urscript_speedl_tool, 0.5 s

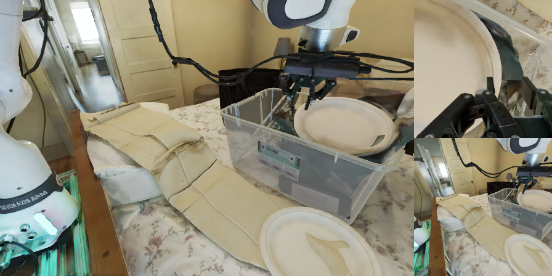R 258 228 551, 6 96 27, -93 -4 36, 37. Camera 560, -2 52 86, 100 4 0

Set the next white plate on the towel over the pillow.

speedl(in_tool([-0.001, -0.006, 0.047, -0.04, 0.00, 0.00]), a=5)
rq_move(148)
